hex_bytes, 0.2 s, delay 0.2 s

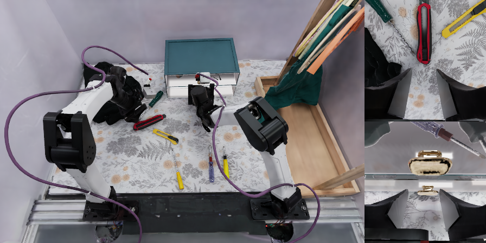R 58 799 637, -2 32 95, 100 1 2, 63. L -221 753 490, 38 91 19, 43 0 -90, 45. Camera 853, -3 85 52, 100 3 0

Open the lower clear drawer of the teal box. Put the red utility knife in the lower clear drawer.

8048037FF80080080040E80080080080080080074D
